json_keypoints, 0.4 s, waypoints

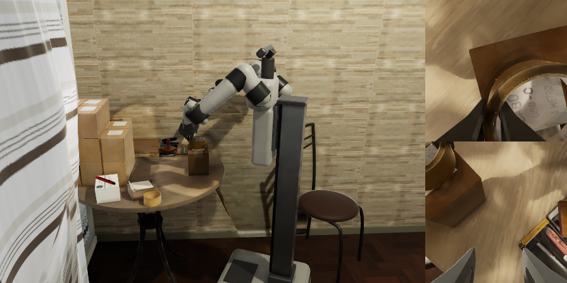R 481 -247 230, 19 58 -79, 95 -31 0, 39. L 456 -78 172, 7 -37 -93, -98 -18 -1, 12. Base. Camera -340 1728 883, 33 -88 -34, -94 -35 0
{"right": {"points": [457.4, -317.3, 324.4, 452.3, -238.0, 229.7, 508.8, -256.3, 230.0]}, "left": {"points": [447.4, -34.0, 283.3, 440.2, -81.2, 172.0, 472.0, -75.5, 172.2]}, "base": [0.0, 0.0, 0.000]}

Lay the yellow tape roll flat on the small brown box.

{"right": {"points": [457.6, -317.2, 324.5, 451.8, -237.9, 229.7, 509.2, -256.4, 229.9]}, "left": {"points": [446.9, -34.0, 274.5, 445.3, -80.1, 163.3, 465.0, -76.5, 163.4]}}
